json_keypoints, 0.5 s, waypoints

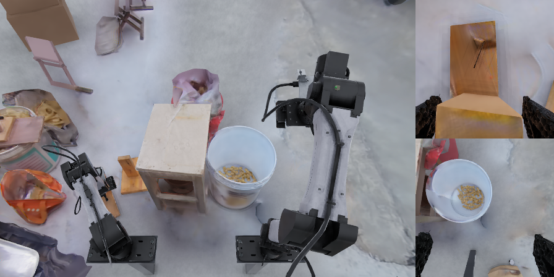R 272 -282 756, 49 -3 -87, -1 -100 2, 94. L 386 513 63, 45 30 -85, 45 -89 -7, 75. Camera -165 -41 1296, 57 0 -82, 0 -100 -1
{"right": {"points": [212.8, -279.0, 860.5, 272.8, -225.3, 754.7, 271.4, -339.3, 757.6]}, "left": {"points": [332.8, 477.1, 164.9, 407.8, 470.3, 60.1, 364.7, 554.7, 66.9]}}

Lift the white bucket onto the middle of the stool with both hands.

{"right": {"points": [212.7, -279.0, 860.5, 272.7, -225.3, 754.8, 271.3, -339.2, 757.7]}, "left": {"points": [326.0, 473.3, 223.5, 402.2, 466.3, 119.4, 358.7, 551.1, 125.7]}}
